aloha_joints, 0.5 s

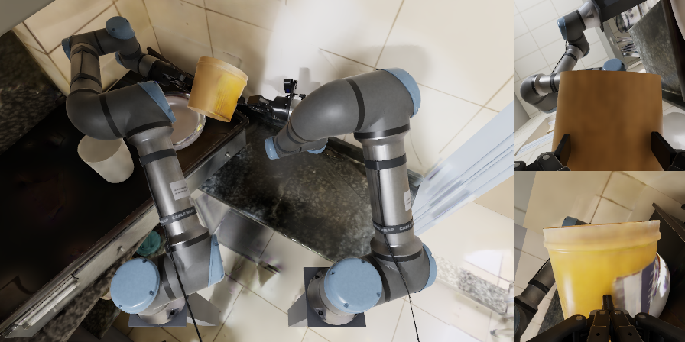R joints -73 -138 -107 60 147 60, 585 23 380, 28 96 -5, 40 -17 -90, 0. L joints -68 -154 -35 -167 50 292, 644 177 380, -46 -88 -6, 40 -15 -90, 88. Camera -109 -37 1134, 49 1 -87, 0 -100 -1
[-1.189, -2.680, -0.615, -2.918, 0.864, 5.104, 1.00, -1.274, -2.405, -1.869, 1.039, 2.557, 1.043, 0.00]

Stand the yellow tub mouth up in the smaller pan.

[-1.183, -2.682, -0.605, -2.917, 0.878, 5.155, 1.00, -1.257, -2.398, -1.861, 0.997, 2.554, 0.958, 0.00]
